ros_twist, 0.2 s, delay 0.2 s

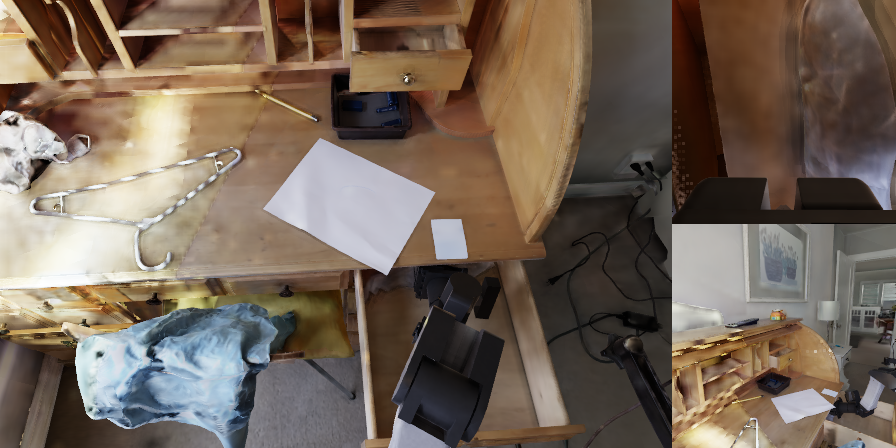R 534 -207 73, 91 -13 -40, -39 8 -92, 0. Camera 156 -11 912, 48 -3 -87, -6 -100 0

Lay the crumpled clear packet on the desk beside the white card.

twist: {linear: {x: 0.013, y: -0.015, z: -0.044}, angular: {x: 0.00, y: 0.05, z: -0.08}}
gripper: {position: 0.000}
